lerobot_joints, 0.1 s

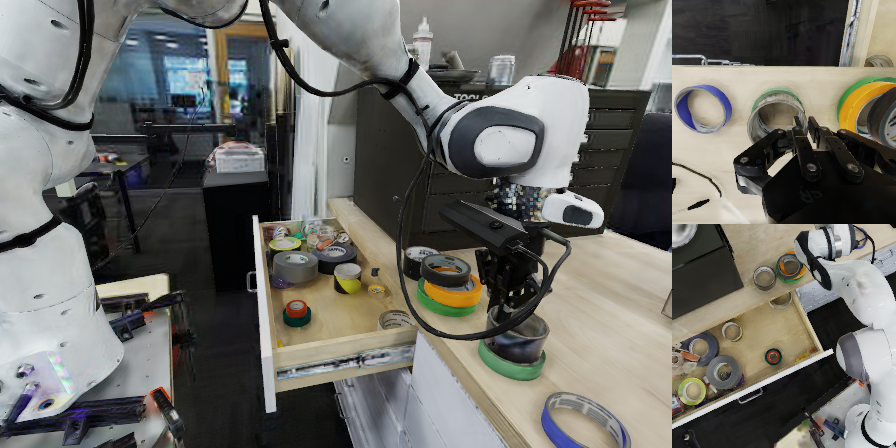R joints -21 35 -4 -95 3 130 -14, 623 -275 63, -1 0 -100, 21 98 0, 13. Camera 181 -546 380, 43 83 -36, 89 -45 2
{"j1.pos": -20.8, "j2.pos": 34.7, "j3.pos": -3.5, "j4.pos": -95.3, "j5.pos": 2.9, "j6.pos": 130.5, "j7.pos": -13.8, "grip.pos": 15}

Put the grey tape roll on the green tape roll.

{"j1.pos": -20.7, "j2.pos": 34.5, "j3.pos": -3.6, "j4.pos": -96.0, "j5.pos": 2.8, "j6.pos": 131.4, "j7.pos": -13.7, "grip.pos": 33}
